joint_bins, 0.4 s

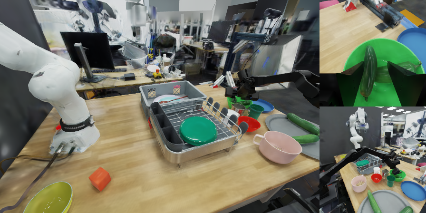R joints -11 151 122 -22 17 19, 620 -168 80, 54 -40 -74, -59 -81 1, 45. Camera 47 571 519, 80 -25 -55, -30 -95 0

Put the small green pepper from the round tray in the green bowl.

134 84 93 118 131 132 251
